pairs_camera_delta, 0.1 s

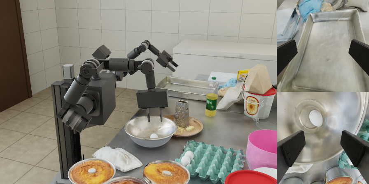R 89 143 1518, 13 94 31, 97 -5 -25, 58. L 294 -195 2320, 77 64 6, -32 46 -82, 86. Base. Head 0 44. Camera 806, 0 -94 -34

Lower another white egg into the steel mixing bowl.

R: position x=+15 y=+2 z=-12 rotation rx=+1.1 ry=+1.0 rz=-0.5 grip=+1 | L: rotation rx=+0.0 ry=-0.1 rz=+0.0 | base forward=+0 left=+0 turn_left=+0.0 | head pan=+0.0 tilt=-0.1
